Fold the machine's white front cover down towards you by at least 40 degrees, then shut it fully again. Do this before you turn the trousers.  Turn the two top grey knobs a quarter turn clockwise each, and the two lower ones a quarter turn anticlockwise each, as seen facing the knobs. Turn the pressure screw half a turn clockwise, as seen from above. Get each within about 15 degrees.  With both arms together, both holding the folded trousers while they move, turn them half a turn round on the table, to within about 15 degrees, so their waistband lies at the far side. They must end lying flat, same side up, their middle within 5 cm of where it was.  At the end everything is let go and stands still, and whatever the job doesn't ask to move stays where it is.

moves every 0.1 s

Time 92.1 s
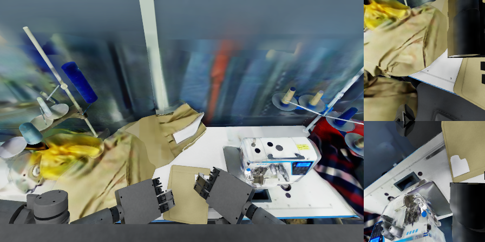C550 R545675296551585512512507401161e582607198 L458675287447585508534513593161e370599276 E500550

R503489491 L486492501
R502494497 L493496501e497492506
Re507502500 L498499501e501496505
Re507503500
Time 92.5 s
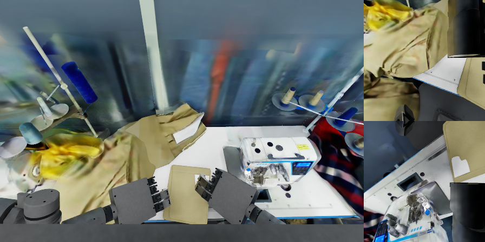C550 R545673294551585511512506401162e583606195 L455674287447585508534513593163e367596277 E500550

hold
hold
hold
hold
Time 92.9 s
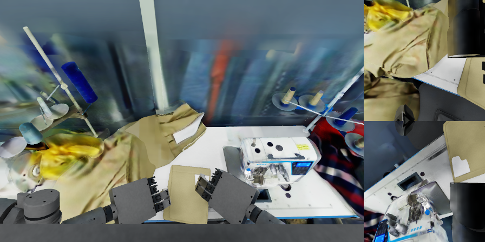C550 R545673294551585512512506401162e584606195 L455674287447585508534513593163e367596277 E500550

hold
hold
hold
hold
